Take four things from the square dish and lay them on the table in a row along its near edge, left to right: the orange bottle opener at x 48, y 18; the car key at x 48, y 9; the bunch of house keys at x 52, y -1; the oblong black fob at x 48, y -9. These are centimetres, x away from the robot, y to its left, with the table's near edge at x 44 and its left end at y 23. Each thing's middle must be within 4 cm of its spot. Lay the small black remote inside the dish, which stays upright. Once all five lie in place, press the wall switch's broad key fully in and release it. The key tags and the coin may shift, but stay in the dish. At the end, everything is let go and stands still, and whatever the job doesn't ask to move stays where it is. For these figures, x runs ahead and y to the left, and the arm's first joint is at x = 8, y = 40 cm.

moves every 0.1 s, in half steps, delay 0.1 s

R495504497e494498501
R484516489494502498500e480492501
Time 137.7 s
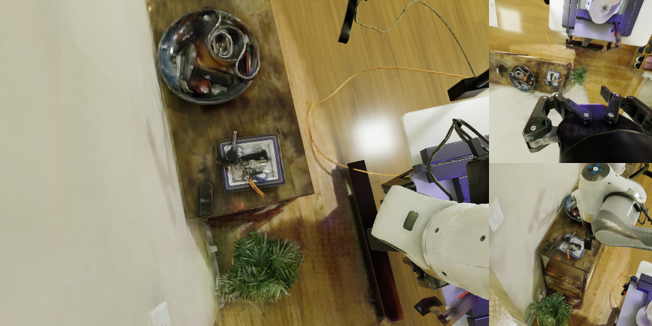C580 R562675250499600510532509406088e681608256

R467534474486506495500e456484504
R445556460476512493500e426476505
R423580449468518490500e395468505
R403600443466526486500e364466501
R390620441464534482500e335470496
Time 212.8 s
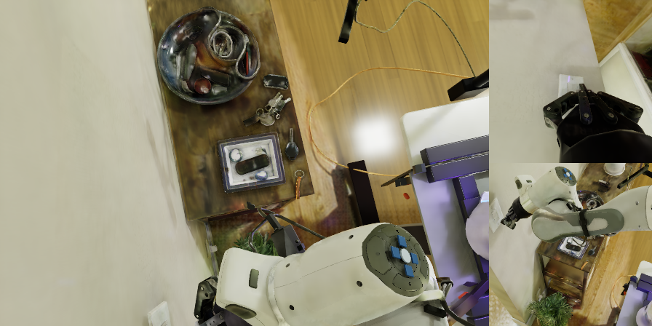C580 R485667213439572467544497410000e637603253

R436498497504502505500
R448496498504502505500
R458498500504502505500
R467498502505502503500
R472498502
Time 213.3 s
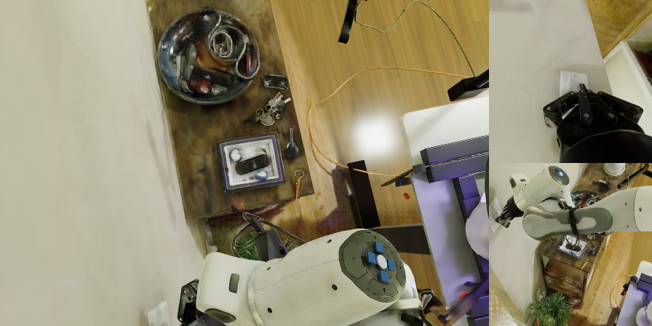C580 R480667212438571468544498410000e633604249

R473496503
R476498503
R479500502
R483500503
R504500508
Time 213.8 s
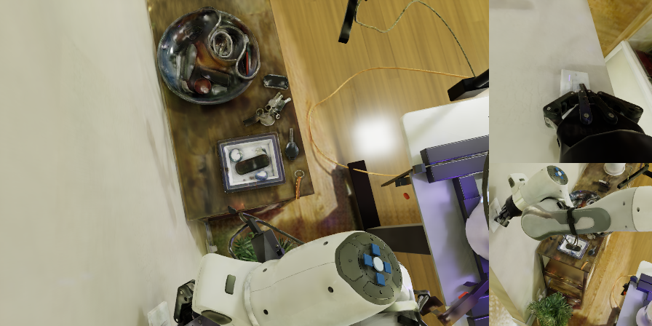C580 R478667212437571468544498410000e633604249

R525500513
R569494523503500502540
R613490534501502503540
R640482541499502502540
R654476541496500502540
R634476532496500502540
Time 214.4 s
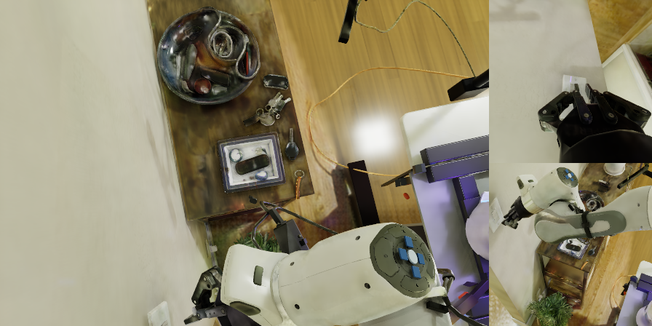C580 R488666217437572470544501410027e640603255

R611480523496500502540
R577492512497502501540
R550502505501502498537
R532506503501502498528
R522508500502502497518
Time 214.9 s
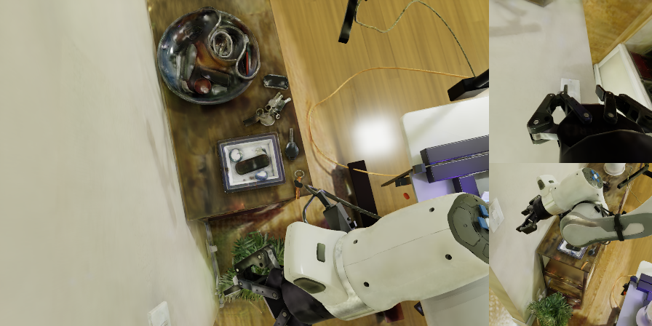C580 R502662220436570468545500410074e655604264

R518506503501502498509
R516504501
R515504503
R513500502
R508500503
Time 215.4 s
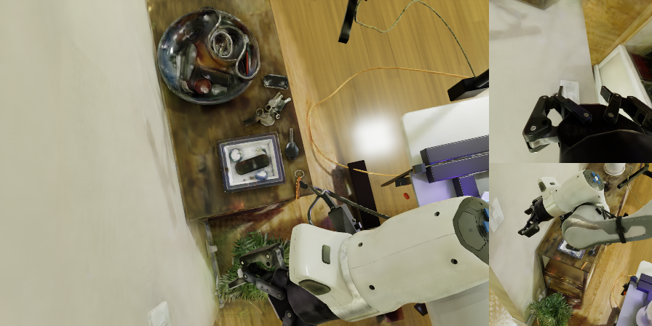C580 R503663220436571469544500410088e656604264

R504498501
hold
hold
hold
hold
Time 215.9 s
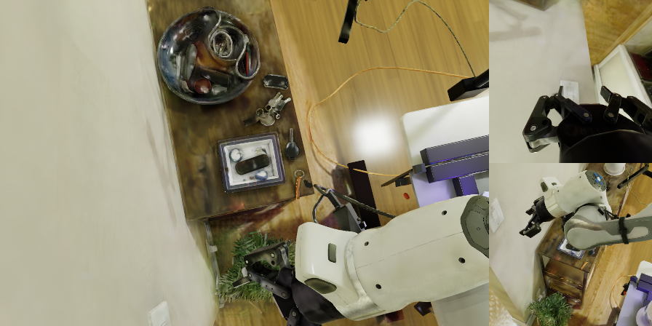C580 R504663221436570469544500410088e658604265

hold
hold
hold
hold
hold
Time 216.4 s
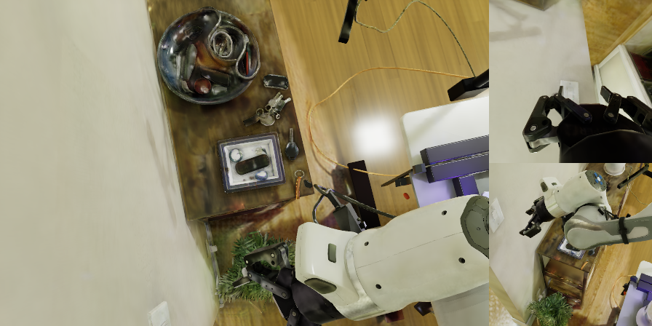C580 R504663221436570469544500410088e658604265

hold
hold
hold
hold
hold
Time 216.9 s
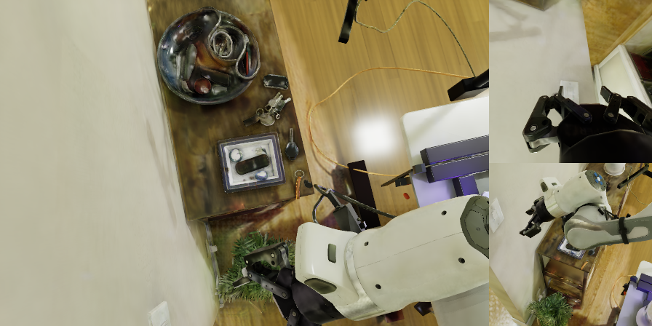C580 R504663221436571469544500410088e658604265

hold
hold
hold
hold
hold
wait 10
done
